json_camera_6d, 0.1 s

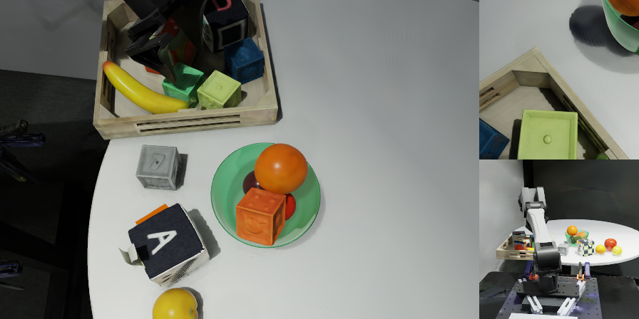R -90 -159 568, 58 61 53, -51 79 -35, 72. Camera 543, -1 -43 -90
{"arm": {"position": [-0.090, -0.159, 0.568], "rotation": [0.632, 0.067, -0.772, -0.508, 0.788, -0.347], "gripper": 0.072}}

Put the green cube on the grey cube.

{"arm": {"position": [-0.092, -0.150, 0.582], "rotation": [0.661, 0.068, -0.747, -0.500, 0.783, -0.370], "gripper": 0.072}}
